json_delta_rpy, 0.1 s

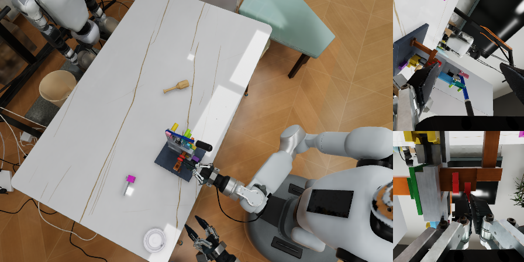R 578 51 123, 100 -8 -1, 8 100 0, 7. L 455 239 159, 92 -39 -4, 24 46 85, 85. Camera 450 205 1100, 13 -28 -95, -91 -41 0

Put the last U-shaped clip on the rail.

{"right": {"position": {"x": -0.1, "y": 0.2, "z": -2.0}, "grip": 0.00}}
